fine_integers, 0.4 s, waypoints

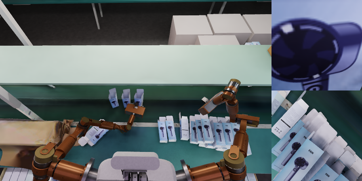R 398 -435 381, 28 0 -96, 60 -78 18, 84. L 614 2 70, 94 -28 -20, -28 -96 1, 57. Camera -95 -16 1311, 55 3 -83, 2 -100 -2
39809,-43478,38073,28424,10092,4128,8386,61374,207,7007,22776,-3154,18499,5746

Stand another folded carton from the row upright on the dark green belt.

39813,-43541,38098,28418,10072,4135,8382,61305,229,7026,22788,-3050,18387,8400
